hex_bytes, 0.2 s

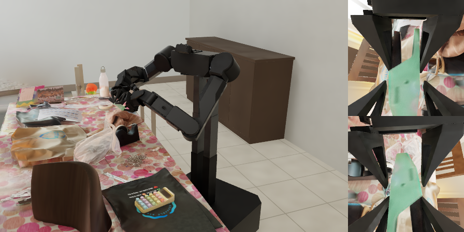R -313 576 1785, -14 52 -84, -57 -74 -36, 44. L -293 578 1753, -84 39 38, 53 75 39, 55. Base. Camera 778, 0 34 94, 100 0 0

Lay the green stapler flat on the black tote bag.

800800800800800800FFF8037F67FC8038087F0E21800800800
